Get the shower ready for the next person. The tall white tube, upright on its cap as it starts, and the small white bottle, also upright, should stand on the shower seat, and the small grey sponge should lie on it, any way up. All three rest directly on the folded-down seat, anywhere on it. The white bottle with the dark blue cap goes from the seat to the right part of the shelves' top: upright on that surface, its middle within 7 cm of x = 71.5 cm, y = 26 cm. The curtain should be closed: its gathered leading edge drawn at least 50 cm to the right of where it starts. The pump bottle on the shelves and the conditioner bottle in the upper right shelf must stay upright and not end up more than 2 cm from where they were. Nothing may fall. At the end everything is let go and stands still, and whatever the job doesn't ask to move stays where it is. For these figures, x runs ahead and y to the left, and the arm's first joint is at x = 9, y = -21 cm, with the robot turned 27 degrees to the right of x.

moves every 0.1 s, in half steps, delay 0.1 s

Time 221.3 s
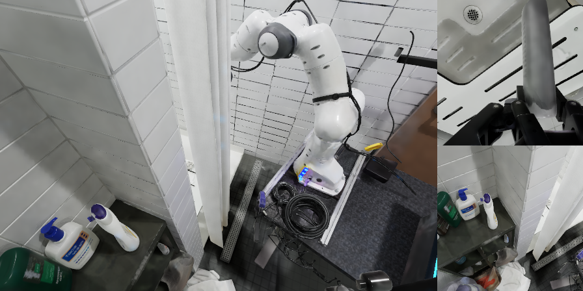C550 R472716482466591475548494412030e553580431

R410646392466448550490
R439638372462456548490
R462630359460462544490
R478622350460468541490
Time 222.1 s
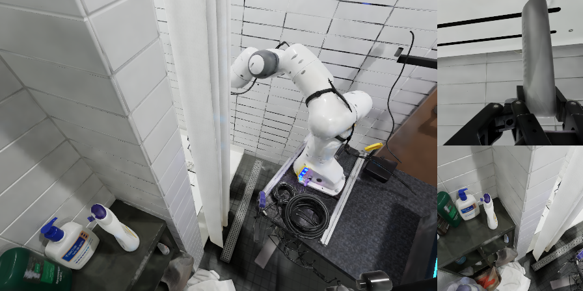C550 R459746441454554430583498444030e552616449

R473616397483490514490
R474612423490494507490
R478608435496496501490
R487602453
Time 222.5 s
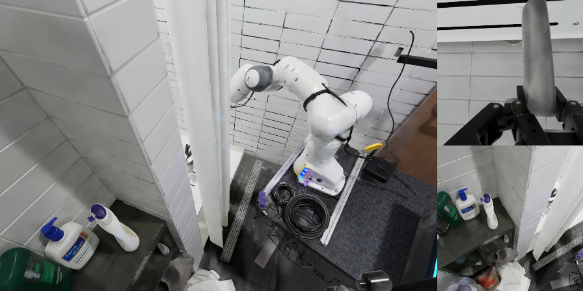C550 R454757427453543423585501448030e550632448

R497598463
R505582475
R513566479499496496490
R515552480499494496490
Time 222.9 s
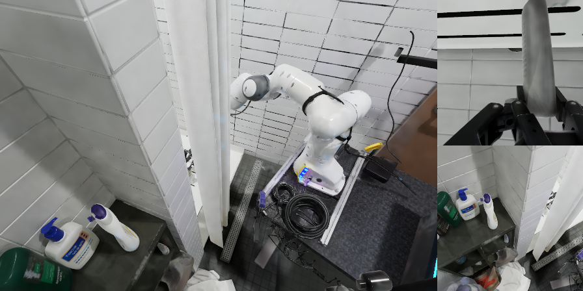C550 R451764424452542423585502448030e548640446

R519546478498494494490
R519542475500494493490
R521544474500494493490
R519540475500496493490
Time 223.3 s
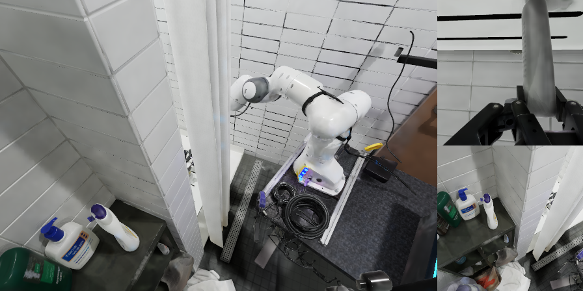C550 R451766424452542423585502448030e548643445

R513530484500496493490
R508518494
R503508505
R505508504
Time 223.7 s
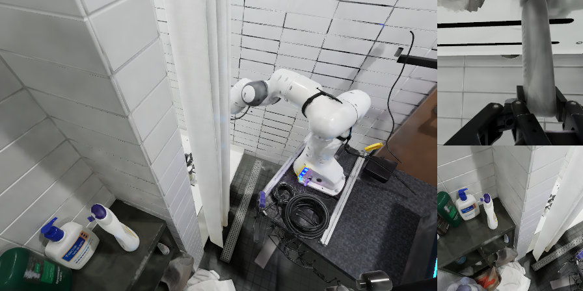C550 R453769421454542422586500450030e548646444

R506508505
R506508505
R506508505
R507508503
R507508503
R507508503
R507508503
R507508503
R507506503502500499515
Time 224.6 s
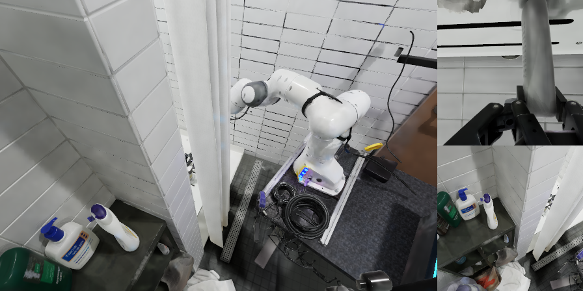C550 R453769421455542422587499450030e548646443

R507506503502500499515
R506506501502500499515
R497500499501502502508
R500480514
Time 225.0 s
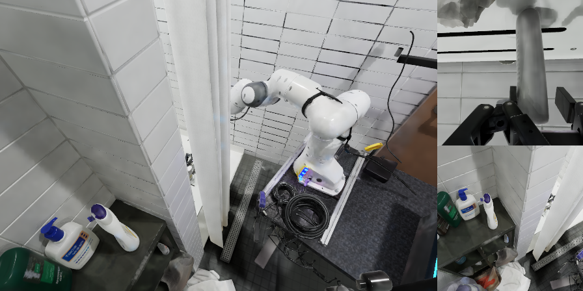C550 R455771422456544422587499451045e548646443

R510466532
R530444565502504499500
R550422592504506495500
R572394613512512482500
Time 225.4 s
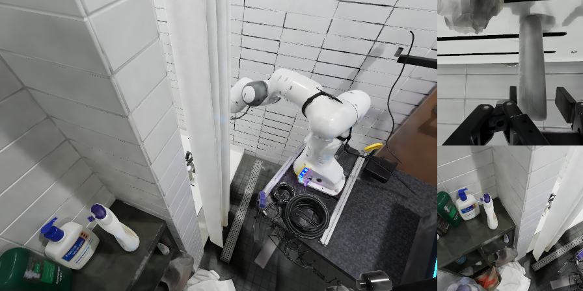C550 R456771428455546423586500449045e549643445

R587372620520516472500
R600356618528522459500
R607346611532524451500
R609350593534526450500
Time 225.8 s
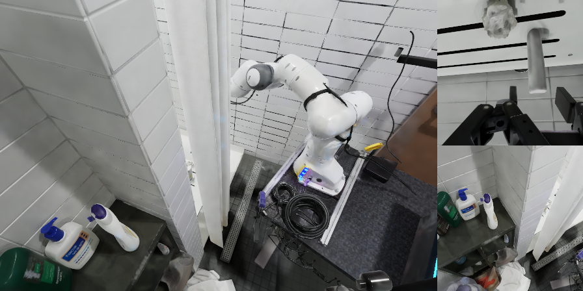C550 R464758450454559434580496441045e553625450

R609358578534524450500
R598388552527520458500
R582412531522516465500
R559446505513510477500
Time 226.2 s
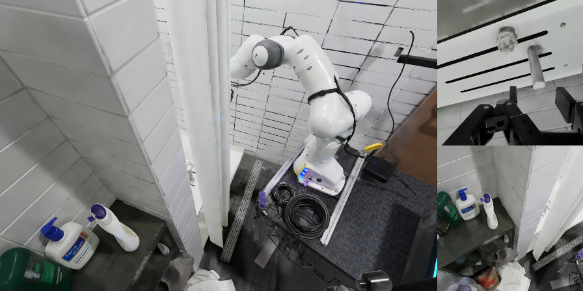C550 R474741466462578450571490430045e554600447

R544470490507506486500
R533486480502504492500
R526492482
R520492484
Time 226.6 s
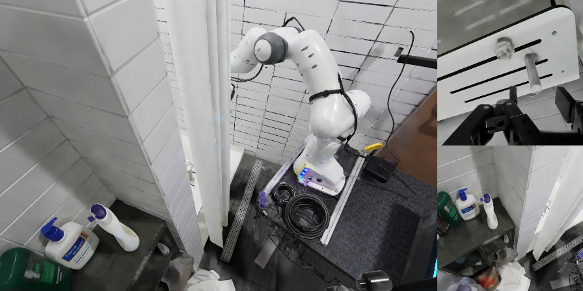C550 R478737468466583455568489428045e555592443

R517488486
R512486489
R507486493
R504490495
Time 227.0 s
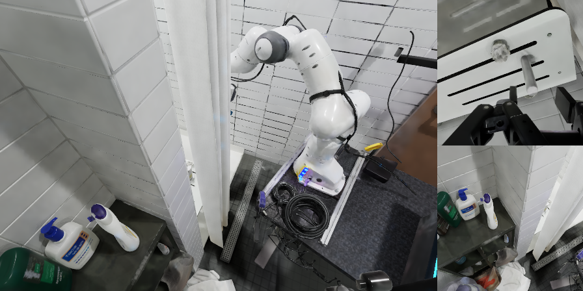C550 R480736466467583455568488427045e555591442

R501496497
hold
R497504499
R496504501
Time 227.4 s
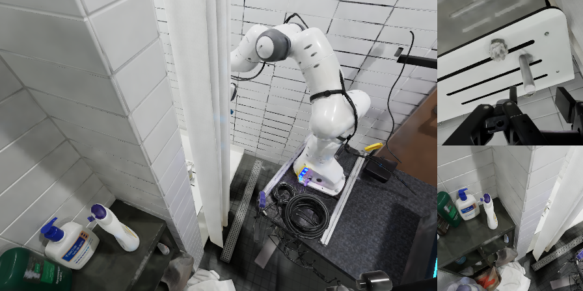C550 R481735466467583455567488427045e556589442

R494504502
R494502502
R494502502
R494502502
R494502502
R494502502
R505488521505504494500
R513472540511508488500
R538440573521514474500
R560410599531520460500
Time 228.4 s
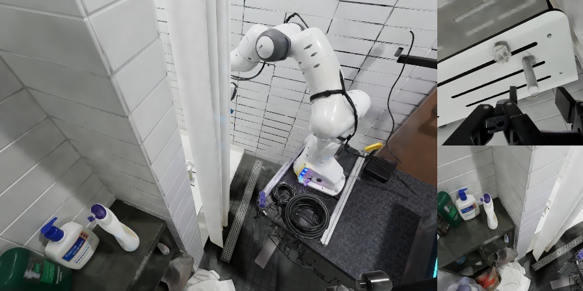C550 R482734469468585458565488425045e555588441

R582380616538526450500
R594362617544530444500
R614348596543538442500
R627344576542544440500
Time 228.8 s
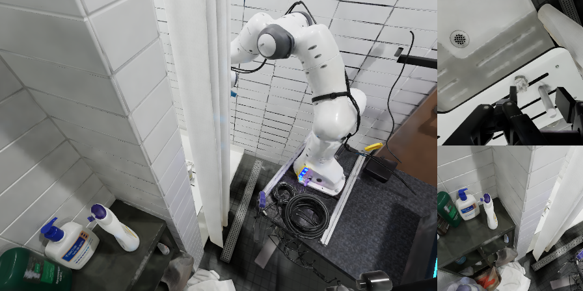C550 R491719489485597480551490415045e555578432

R644344523533552446500
R653344480529558451500
R651360416520562465500
R646374369513562477500
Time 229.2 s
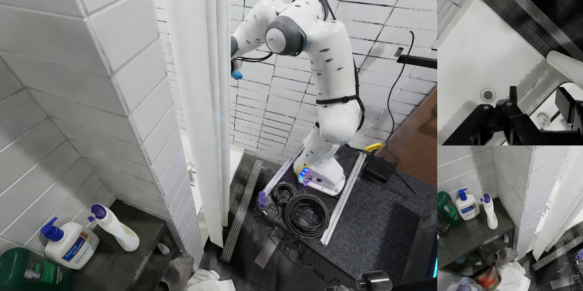C550 R508698498510600501526498403045e560565417

R634396327507558488500
R624412302501556497500
R616422287497552502500
R611428284495550506500
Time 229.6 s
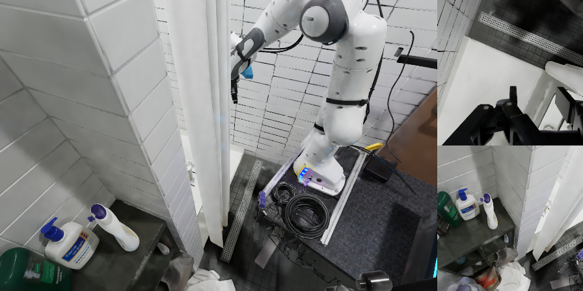C550 R524683479519598503496504400045e579551405

R603430282497550509500
R594432283498548511500
R578434280501546512500
R567438282503544512500
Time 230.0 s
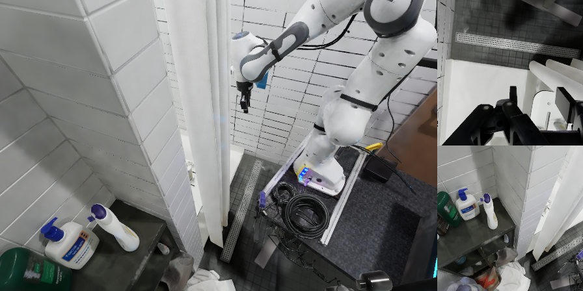C550 R536675449516599497470501404045e609546396

R549448288506540513500
R534456291506538513500
R508466291506534515500
R489474292505530514500
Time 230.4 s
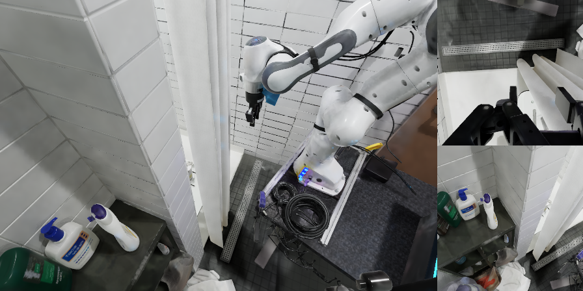C550 R539668418510599497452502412045e635551386

R466484298506526513500
R448492303505522511500
R426500313508520512500
R410506319507516510500
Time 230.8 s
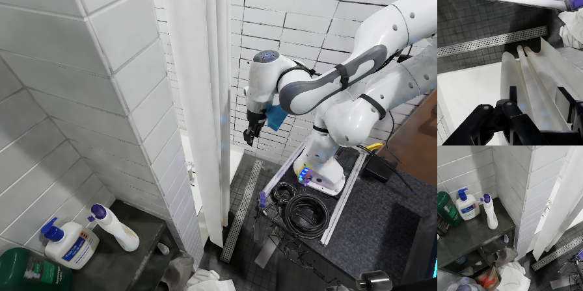C550 R533664388501600501442501419045e644556386

R398510322507514507500
R389514319505514504500
R384518315506514501500
R382522309504514499500
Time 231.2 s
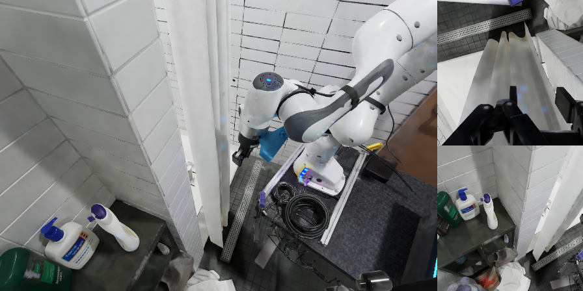C550 R519664362491599507436500423045e631550384

R380524310506514501500
R375524317507514503500
R369530323508514504500
R366536328509514506500
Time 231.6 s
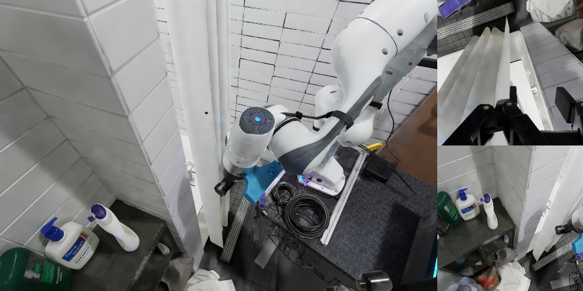C550 R505665335486598512432499427045e607546377

R365554333513512508500
R366570342517512510500
R368596356522512514500
R370616363527512518500
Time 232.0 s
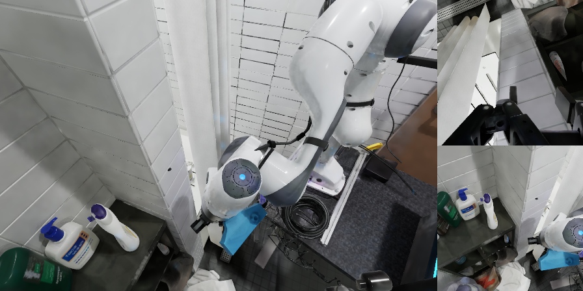C550 R487669310477596518430497429045e578551372

R373642385533510524500
R376658403538508527500
R383670427541506532500
R388676443544504536500
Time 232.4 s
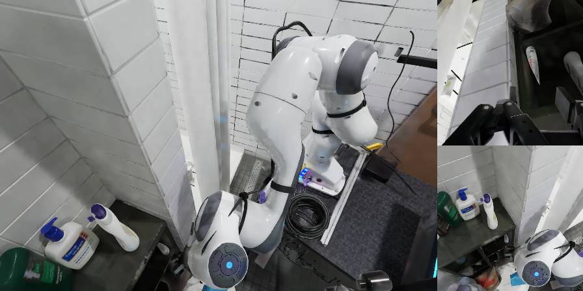C550 R472688293466589531429498430045e554569358

R398670461544502536500
R405662470542500537500
R419630480536500531500
R431600487531500527500
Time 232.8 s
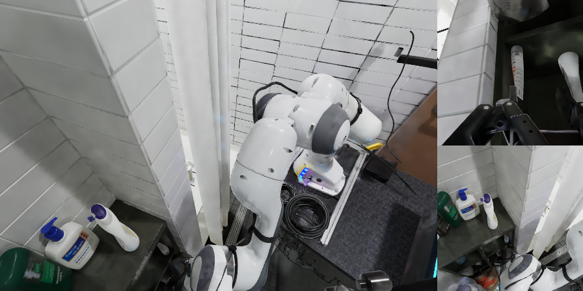C550 R462713287453576546429499429045e546593340

R447554493521500520500
R460520498515502514500
R469496504511502509500
R476486507509502506500
